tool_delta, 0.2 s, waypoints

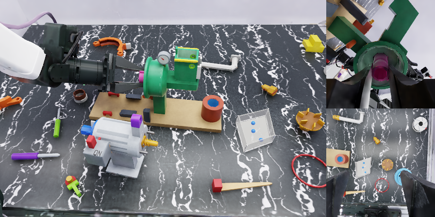R 291 147 376, 2 67 74, 100 0 -3, 91. L -56 370 430, 91 34 21, 11 -71 69, 28. Camera 483, -1 74 67, 100 2 0

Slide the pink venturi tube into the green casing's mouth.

R500500500 L495500510500500500472
